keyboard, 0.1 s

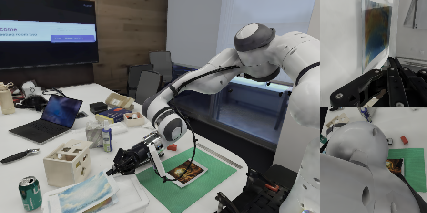R -172 489 615, -79 38 -49, -32 -93 -19, 2. Camera 662, 1 34 94, 100 -2 0

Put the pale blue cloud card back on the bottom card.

> x2
